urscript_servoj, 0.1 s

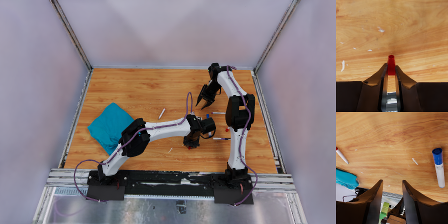R joints 9 129 113 -74 -20 33, 391 -166 84, -5 34 -94, -42 -86 -29, 30. L joints -68 128 106 -60 -10 -56, 167 -105 39, 20 -4 -98, -19 -98 0, 11. Camera -178 -12 970, 51 3 -86, 3 -100 -1
servoj([0.1543, 2.2429, 1.9656, -1.2865, -0.3447, 0.5735]) # right
rq_move(166) # right
servoj([-1.1870, 2.2341, 1.8480, -1.0539, -0.1799, -0.9848]) # left
rq_move(223) # left

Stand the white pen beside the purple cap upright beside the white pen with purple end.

servoj([0.1802, 2.2691, 2.0218, -1.3345, -0.3433, 0.6286]) # right
rq_move(164) # right
servoj([-1.1596, 2.0430, 1.6827, -0.8382, -0.1510, -1.0180]) # left
rq_move(255) # left
